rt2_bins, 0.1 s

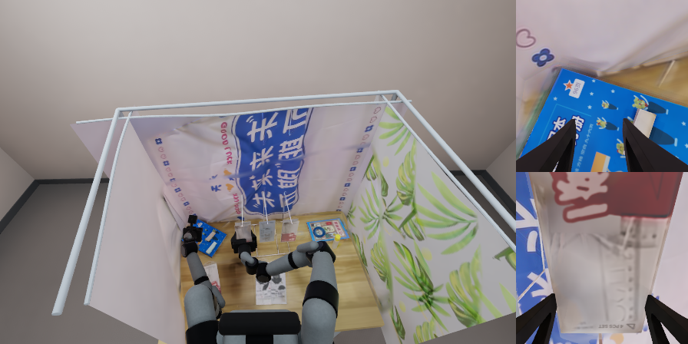R 470 75 236, 97 8 -23, -8 100 1, 74. L 576 341 106, 76 -15 -64, -19 -98 0, 38. Camera -117 -12 1316, 68 0 -74, -2 -100 -3

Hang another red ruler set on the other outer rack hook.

0 128 128 128 128 128 128 58 128 128 128 128 128 128 145
